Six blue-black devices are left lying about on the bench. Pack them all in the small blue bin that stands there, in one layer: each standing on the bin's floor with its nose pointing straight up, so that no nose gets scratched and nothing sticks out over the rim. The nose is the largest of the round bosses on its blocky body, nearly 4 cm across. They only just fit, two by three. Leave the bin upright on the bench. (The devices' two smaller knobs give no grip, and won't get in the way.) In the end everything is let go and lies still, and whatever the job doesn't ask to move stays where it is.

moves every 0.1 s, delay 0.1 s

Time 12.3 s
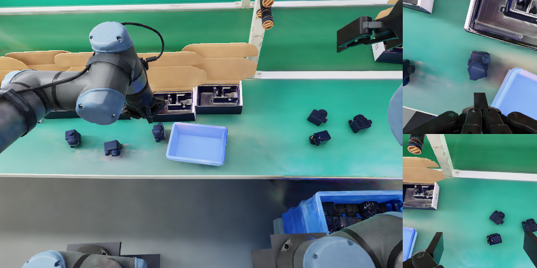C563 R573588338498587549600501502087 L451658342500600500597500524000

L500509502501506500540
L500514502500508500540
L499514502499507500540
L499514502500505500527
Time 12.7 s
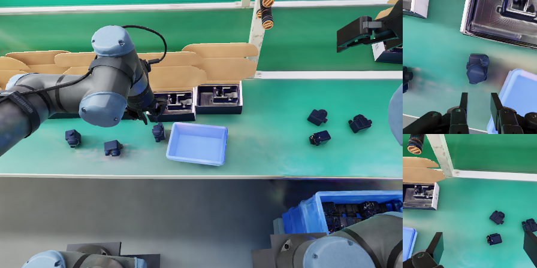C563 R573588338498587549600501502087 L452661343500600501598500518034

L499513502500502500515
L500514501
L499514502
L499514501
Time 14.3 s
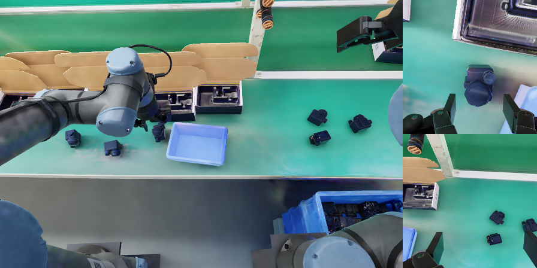C563 R573588338498587549600501502087 L451677346500600501599500515055

L500507499
L500505499
L500505499
L500504499
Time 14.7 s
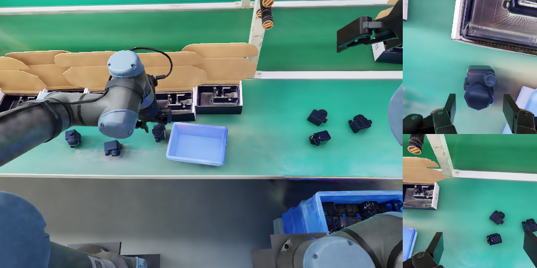C563 R573588338498587549600501502087 L451679346500600501599500515055

L500505499
L500504499
L500505499
L500504499
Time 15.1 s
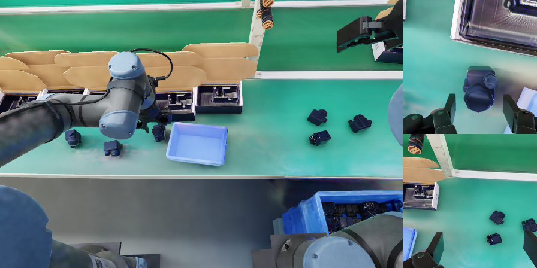C563 R573588338498587549600501502087 L451680346500600501599500515055

L500504499
L500503499
L500504499
L500504499
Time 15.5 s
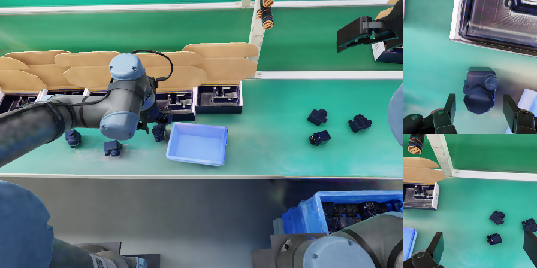C563 R573588338498587549600501502087 L451681346500600501599500515055

L500504499
L500503499
L500503499
L500503499
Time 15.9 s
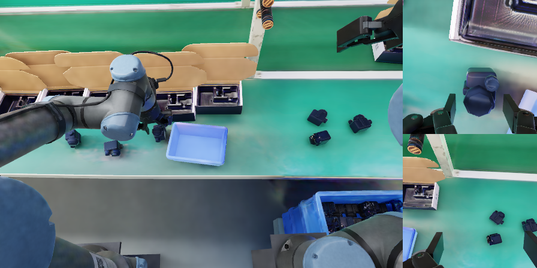C563 R573588338498587549600501502087 L451682346500600501599500515055

L500503499
L500503499
L500502499500500500460
L500502499500500500460
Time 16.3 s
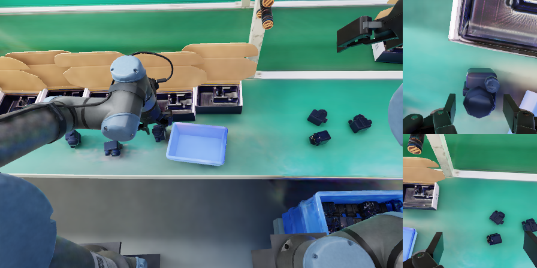C563 R573588338498587549600501502087 L451683346500600501599500515054

L500501499500500500460
L500501499500500500463
L500501499499500500469
L500501499499500500469
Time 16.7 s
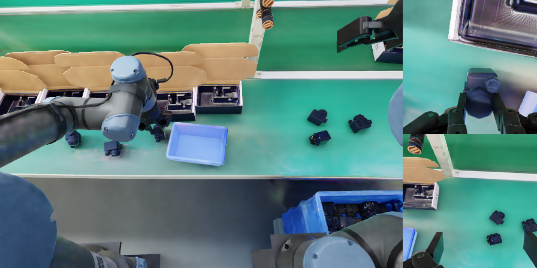C563 R573588338498587549600501502087 L451683346500600501599500515032

L500501499499500500469
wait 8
L500500499
L500499499
L500497499
L500496499
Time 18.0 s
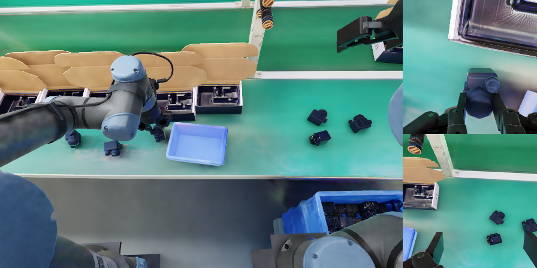C563 R573588338498587549600501502087 L451683346500600500599500515032

L500495500
L500496501
L500497501
L500498501
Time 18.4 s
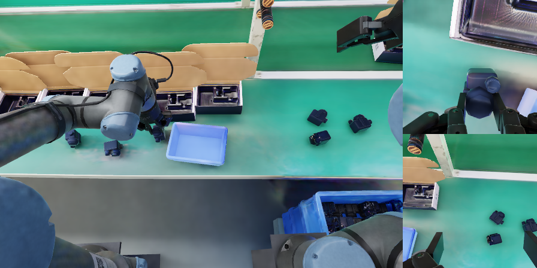C563 R573588338498587549600501502087 L451682345500600500599500515032

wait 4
L500495500
L500491500
L500483500
L500478500
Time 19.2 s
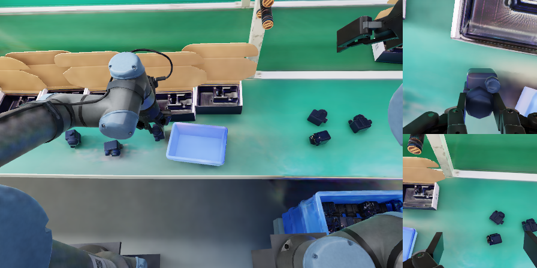C563 R573588338498587549600501502087 L451679345500600500599500515032

L500472500501502500490
L501471500501504500490
L504473500500506500490
L507476499500506500490
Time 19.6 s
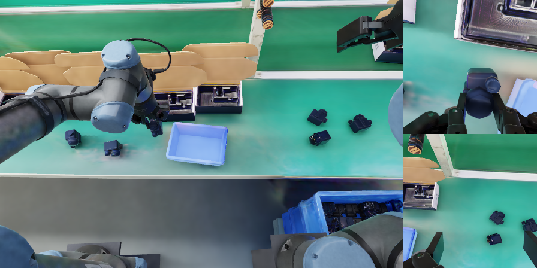C563 R573588338498587549600501502087 L451670345500600501599500512032

L512481497500506500490
L515484495500505500490
L519486495500505500490
L520487495500505500490
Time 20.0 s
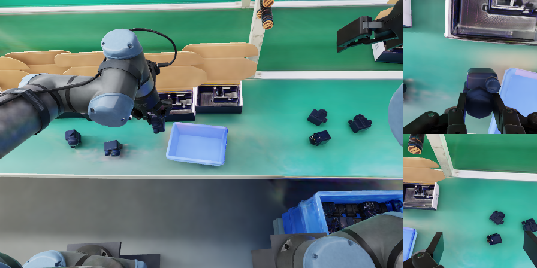C563 R573588338498587549600501502087 L455663344500600500600500505032

L518492495500506500490
L515497496500506500490
L513501496500506500490
L513502497500505500490
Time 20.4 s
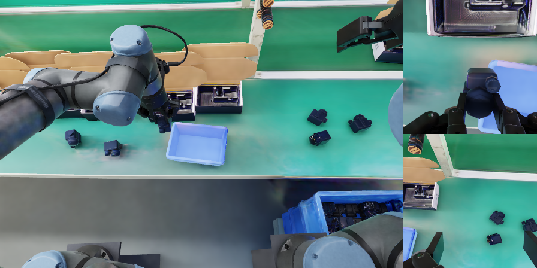C563 R573588338498587549600501502087 L461660343500600500600500498032

L513503497500505500490
L513503497500505500490
L509502498500504500490
L508502498500504500490
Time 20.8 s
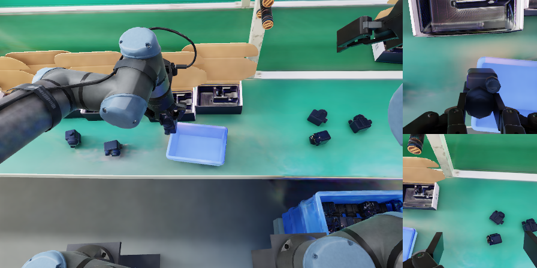C563 R573588338498587549600501502087 L465661341500600500600500492032

L508502499500504500490
L509503498500504500490
L508503498
L507503498500503500490
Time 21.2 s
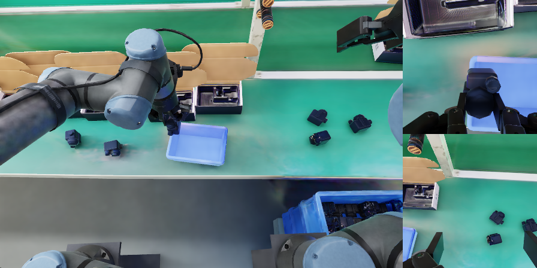C563 R573588338498587549600501502087 L468661341500600500599500488032

L507503498500503500490
L506503498500503500490
L506502499
L506502499
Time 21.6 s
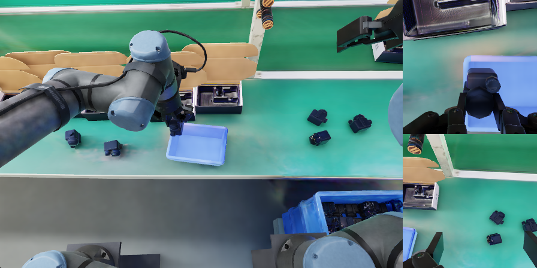C563 R573588338498587549600501502087 L470662340500600501599500485032

L505502499
L505502499
L504502499
L504502499
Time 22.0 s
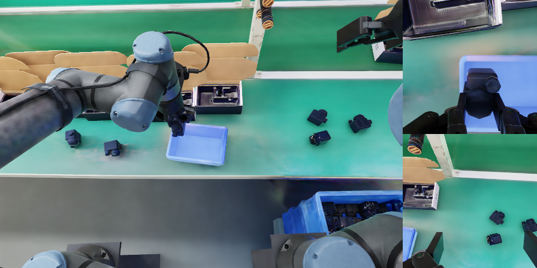C563 R573588338498587549600501502087 L472662340500600501599500485032

L503502499
L504502499
L504502499
L504502499
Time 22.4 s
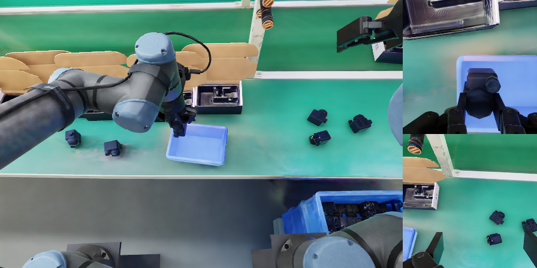C563 R573588338498587549600501502087 L473663339500600501599500485032

L503501500
L503501500
L503501499
L504502499
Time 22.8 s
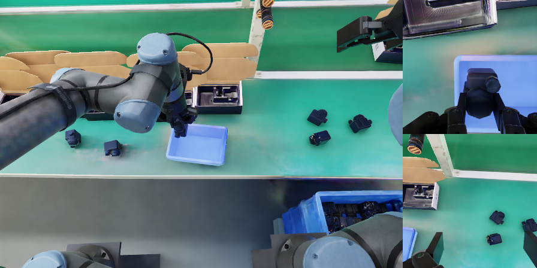C563 R573588338498587549600501502087 L473663339500600501599500485032

L504502499
L503502499
L503501500
L502501500
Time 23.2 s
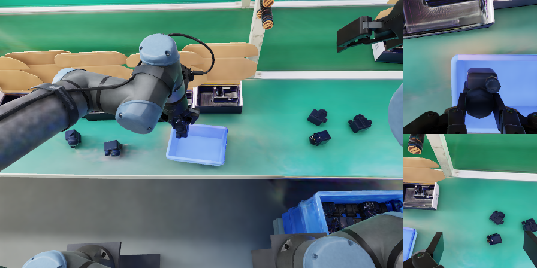C563 R573588338498587549600501502087 L474663339500600501599500485032

hold
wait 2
R500506504499501500500
R501522516496505501500
R504547532491511503500
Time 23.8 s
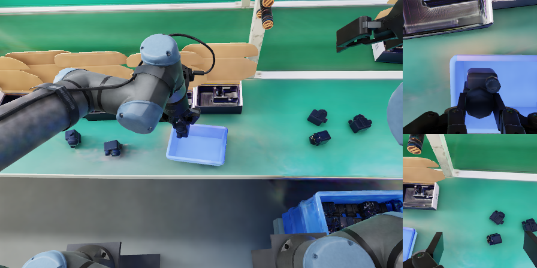C563 R573589338498588548600501502087 L475663339500600501599500485032

R509573545486517504500
R517596549483521505500
R525614544481524505500
R533626533481526506500
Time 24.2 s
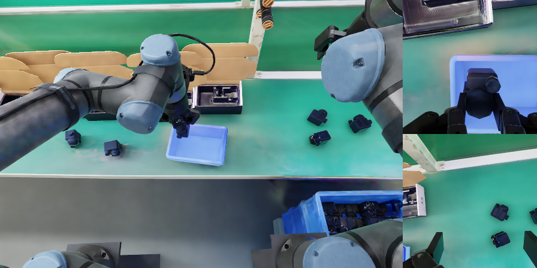C563 R577616354502594533598505480087 L475664339500600501599500485032

R537629519481527505500
R537623505482526505500
R533608494484523504500
R526585489488518504500
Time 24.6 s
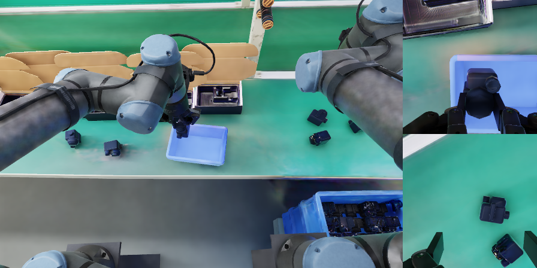C563 R590661360502600509586503449087 L475664339500600501599500485032

R517554490492511502500
R508524494496505501500
R502506498
hold
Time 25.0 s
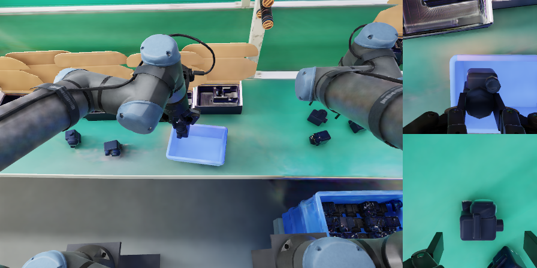C563 R595679357500600500578499438087 L475664339500600501599500485032

hold
hold
R498505500500500500485 L500505500
R496509499500500500485 L499509500
R495512499500500500486 L499513499
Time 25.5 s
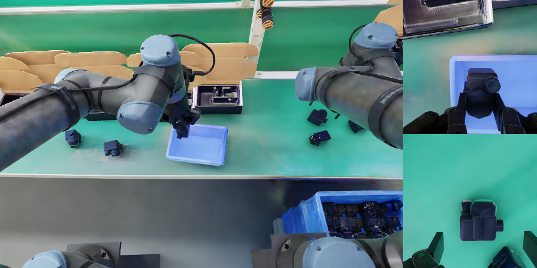C563 R595680357500600500578499438079 L475664339500600501599500485032

R496512499 L499512500
R498513500 L500513500
R499513499 L500513501
R500513500 L500513500
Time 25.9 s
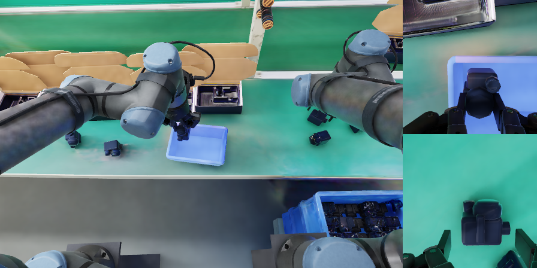C563 R594684357500600500578500437072 L475669339500600501599500485032

R500513500 L499512500
R500512500 L499512500
R500510499 L500513500
R500506499 L500513501
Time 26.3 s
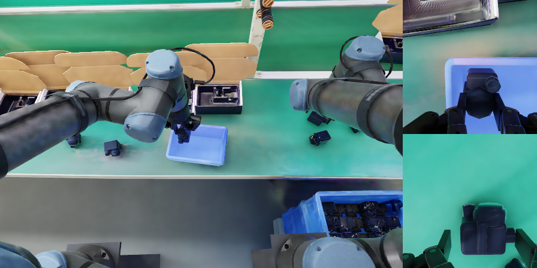C563 R594688357500600500578500437072 L475674339500600501599500485032

R500504500 L500513501
R500500500500500500460 L500512500
R500498500500500500460 L499513500
R500496500500500500460 L499511500
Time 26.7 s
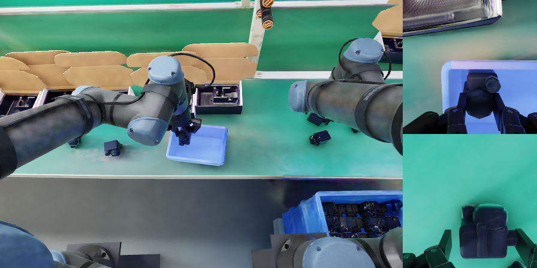C563 R594690356500600499578499437062 L475678339500600501599500485032

R500495501501500500460 L500509500
R500493501501500500460 L500505500
R500492501500500500460 L500503500
R500489500500500500460 L500501500
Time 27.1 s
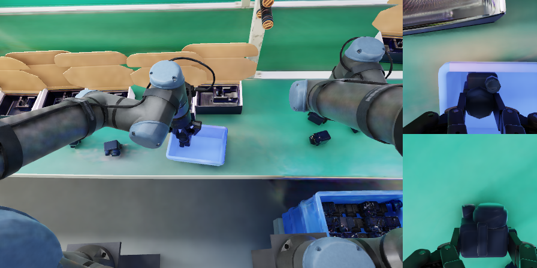C563 R594688356500600500578500437051 L475681339500600501599500485032

R500487501 L500501501
R500485500 L500500501500500500514
R500485501 L500499500500500500508
R499487501505493501490 L500495500500500500508
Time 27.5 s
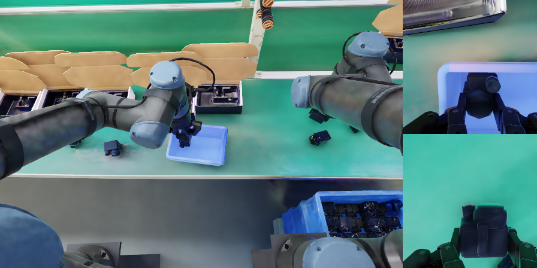C563 R594684356500600500578500437051 L475682339500600500599500485034

R499490502509487502490 L500492500
R494485499512482502490 L500477501500501499500
R490477498512482502490 L500464501499501498500
R479471494513482502490 L504454501499503495500
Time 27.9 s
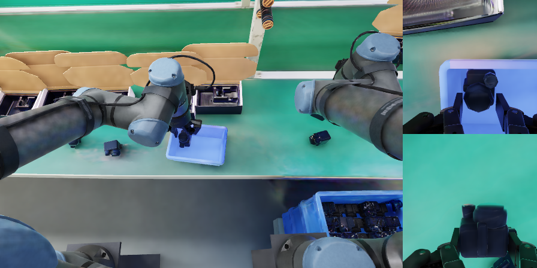C563 R593679356498600510587507450051 L475677339501600500599499484039

R472471492513482503490 L507454501498504494500
R465473490513482503490 L512457501498505492513
R465474490512482502490 L513459501497505492513
R464475490513482502490 L515462501497505492513
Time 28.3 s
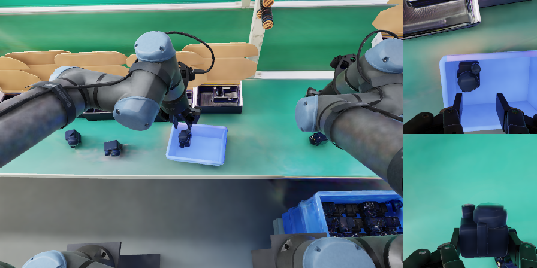C563 R583670353491597524595516473051 L478661339508600497597491479046

R465475490513482502490 L515462501497506493500
R465476489513481502490 L518467501498505493500
R465476489512482502490 L520472501498505492500
R464475489512482502490 L522475501498505492500
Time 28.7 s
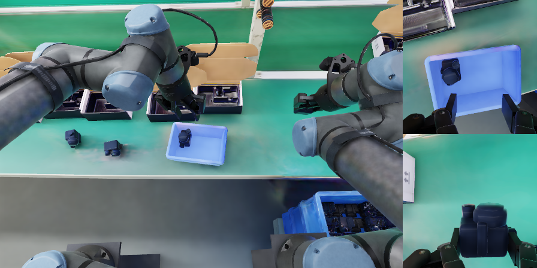C563 R570661350482592536598520498051 L484649339517598492595482474053

R464475489512482503490 L522475501497506492500
R464475489513481502490 L523476500497506492500
R464476489513482502490 L523476500497505492500
R464475489513482502490 L523476500497505492500
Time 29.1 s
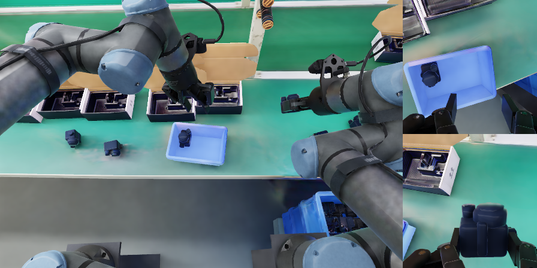C563 R557652346470585544595521523051 L492640339526596488590471468053

R464475489512482503490 L522476501497505493500
R464475488512482502490 L523476501497506492500
R464476488513482502490 L523476500498506492500
R464475488513482502490 L523476500498506492500
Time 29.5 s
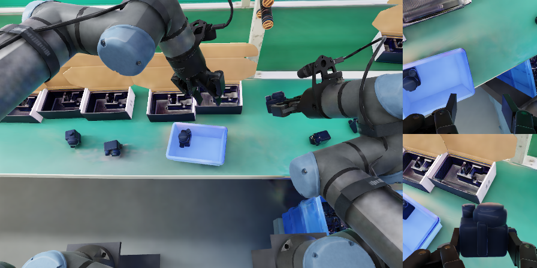C563 R544644342458577548586518547051 L500631339534592482585461464053

R465475489513482503490 L522476500497505493500
R464475488512482502490 L523476501497505493500
R465476488512482502490 L522477500497505492500
R466477488513481502490 L522478500498506492500
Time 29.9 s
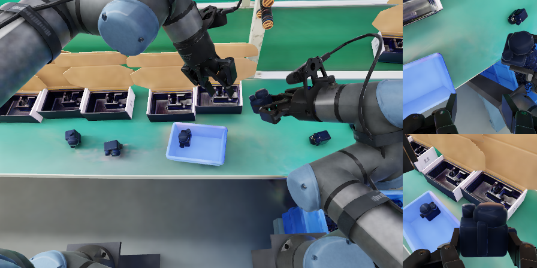C563 R532635338445568549573512567051 L508623339541588477578452460053

R468478489513482503490 L520479500497506492500
R474483491511484502490 L516483500498505494500
R480487493508487501490 L513486500498503495500
R490493496505493501490 L507493500499502497500
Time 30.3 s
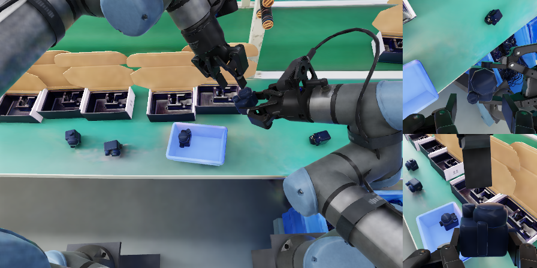C563 R521628335433559545557502582051 L515616339547583471571444457053

R495496499502497501490 L503496500
R499499500 L500500500
hold
hold
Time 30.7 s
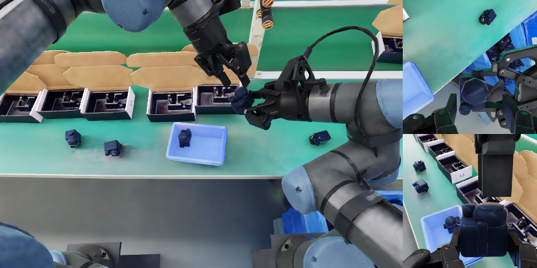C563 R519627334431558543553501585051 L516615339548582470569443456053

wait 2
L500505500
L501510500
L503513498
L505512496
L505508496
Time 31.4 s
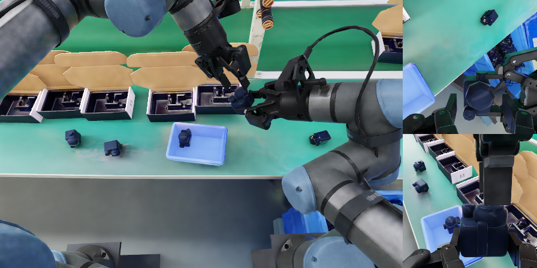C563 R519626334431558543553500585051 L516617339549582470569443456053

L504506497
L504506498
L503506497
L502504497
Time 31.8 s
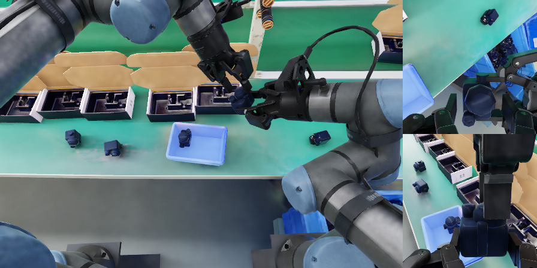C563 R519626334431557543553500585051 L518620338549582470569443456053

L501501498499500500460
L501500499499500500460
L500500499499500500460
L500500500500500500465
